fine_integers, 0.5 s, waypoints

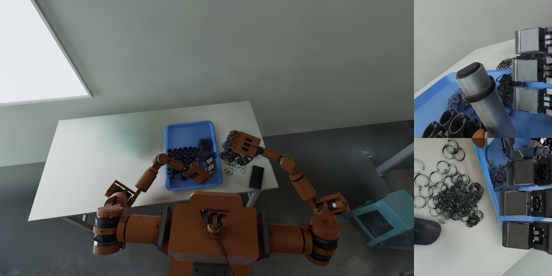R 511 -119 236, 13 -9 -99, -95 -30 -10, 34, tips -132 -54 130, -138 -98 127, -109 -120 126, -87 -145 113. L 535 109 61, 98 10 -16, 13 -97 19, 51, tips -135 59 129, -144 116 128, -121 144 128, -95 167 116. Camera -166 12 1399, 56 4 -83, 6 -100 0
51062,-11861,23561,-25208,18562,-2542,3372,-13225,-5442,13015,-13834,-9812,12728,-10877,-12033,12611,-8661,-14537,11339,53517,10936,6142,23223,3507,19903,5070,-13465,5907,12890,-14421,11610,12808,-12083,14413,12757,-9469,16725,11607

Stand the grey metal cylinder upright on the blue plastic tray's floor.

51065,-11861,23586,-25204,18560,-2540,3278,-13209,-5441,13021,-13827,-9809,12738,-10901,-12055,12617,-8671,-14547,11342,53585,10856,5825,21874,512,19144,4955,-13467,5899,12897,-14347,11543,12812,-12143,14471,12750,-9534,16792,11600
